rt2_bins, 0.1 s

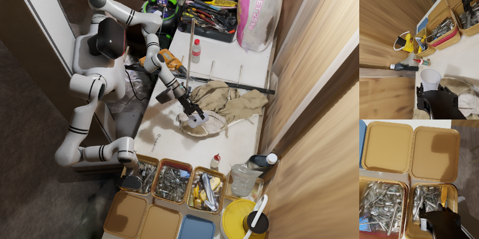R 119 -444 64, 0 0 -100, -98 22 0, 50. L 412 -214 168, 56 -59 -59, -60 20 -77, 52. Camera 286 -801 1327, 3 45 -89, 100 -7 0

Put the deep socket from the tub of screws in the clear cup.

0 127 128 129 127 128 150 56 128 128 128 128 128 128 73
